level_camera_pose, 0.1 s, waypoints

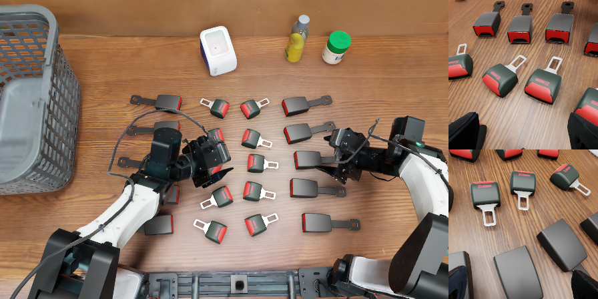R 264 767 279, -69 62 37, 36 -14 92, 74. L 9 771 268, 78 49 39, 37 15 -92, 65. Camera 888, 1 94 35, 100 -1 0
R566692320431562537536486592074 L502693317578549539537515408065

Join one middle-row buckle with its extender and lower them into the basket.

R569696326438576519503478598073 L520695322584554508498518402064
